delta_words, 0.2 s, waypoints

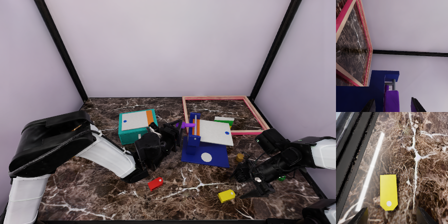R 238 523 214, -67 74 -12, -22 -4 98, 58. L 45 423 408, 56 -4 83, -10 -99 2, 42. Camera 581, -1 65 76, 100 1 0

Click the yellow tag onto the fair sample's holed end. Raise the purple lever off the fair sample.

R left 4 down 8 near 5 tipnear 2 ccw 3 tipright 3 close 1 L right 0 tipaway 0 open 1
